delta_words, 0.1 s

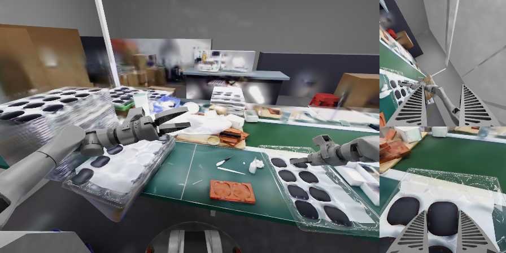R 602 584 633, -6 77 64, 100 0 9, 72. L -14 249 497, 96 -20 18, -9 -87 -48, 83. Base. Camera 613, 0 50 87, 100 0 0

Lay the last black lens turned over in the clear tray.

R left 1 down 3 away 1 tipaway 0 close 10 L tipaway 0 open 1 B500500500
